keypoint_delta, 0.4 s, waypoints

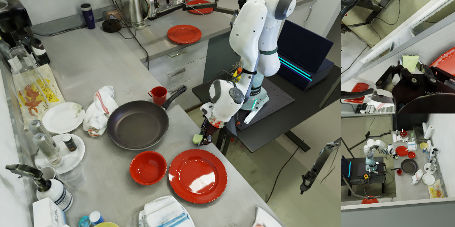R 145 971 664, -34 94 1, -4 0 -100, 47. Camera 985, 0 76 65, 100 0 0

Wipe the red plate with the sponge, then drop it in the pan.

R510476499498500461501500541
